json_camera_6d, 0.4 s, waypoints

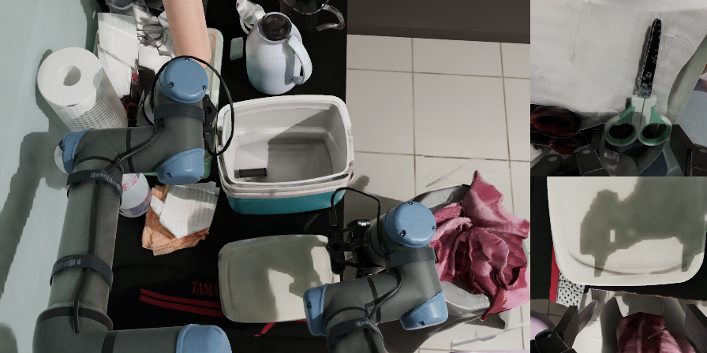R 170 182 1324, -21 35 91, -8 -94 34, 88. L -243 -75 1325, -37 26 89, 13 97 -22, 57. Camera 1382, 0 -35 -94
{"right": {"position": [0.170, 0.182, 1.324], "rotation": [-0.975, 0.002, -0.222, -0.081, -0.936, 0.344], "gripper": 0.088}, "left": {"position": [-0.243, -0.075, 1.325], "rotation": [0.919, -0.030, 0.394, 0.127, 0.966, -0.224], "gripper": 0.057}}

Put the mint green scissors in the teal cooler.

{"right": {"position": [0.170, 0.182, 1.324], "rotation": [-0.975, 0.003, -0.223, -0.082, -0.935, 0.345], "gripper": 0.088}, "left": {"position": [-0.229, -0.092, 1.275], "rotation": [0.919, -0.032, 0.394, 0.126, 0.968, -0.217], "gripper": 0.017}}
